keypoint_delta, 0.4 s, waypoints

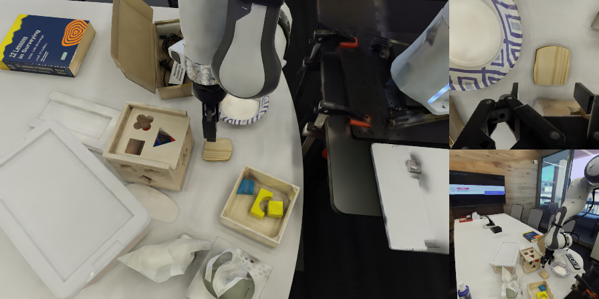R -34 612 365, 0 99 -14, -3 -14 -99, 74. Camera 679, -1 90 45, 100 1 0

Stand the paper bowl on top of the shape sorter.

R507468603511485379527471482
